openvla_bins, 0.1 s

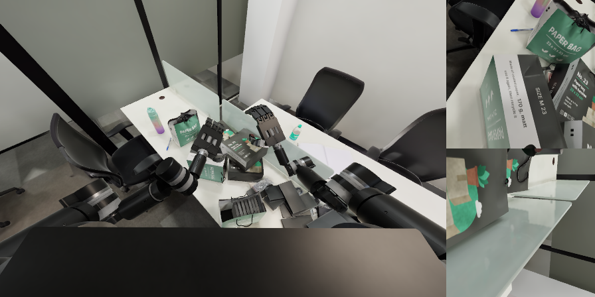R 179 -115 915, -94 -19 27, 28 -88 38, 102, tips -34 86 166, 27 196 216, 24 223 192, 24 241 160. L -62 6 801, 64 18 75, 50 64 -58, 122, tips -34 -91 164, 68 -223 214, 64 -250 188, 61 -267 155. Base. Camera 1022, 0 -59 -81

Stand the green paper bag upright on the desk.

126 128 128 130 127 127 223 128 128 128 128 128 128 128 128 128 128 128 128 128 131 131 128 128 129 255 128 128 128 128 128 128 128 128 128 128 128 128 128 128 128
